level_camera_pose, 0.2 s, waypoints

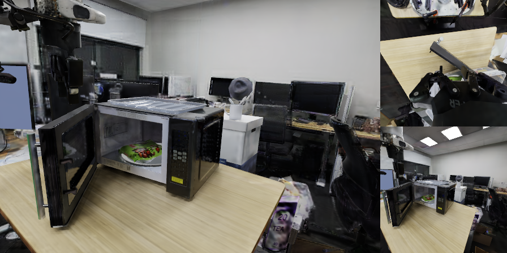R -290 65 502, -5 99 12, -73 -12 67, 60. Camera 373, 1 24 97, 100 -6 0
R427516376495599512427488567060

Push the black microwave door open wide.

R435520385480596520428472563051
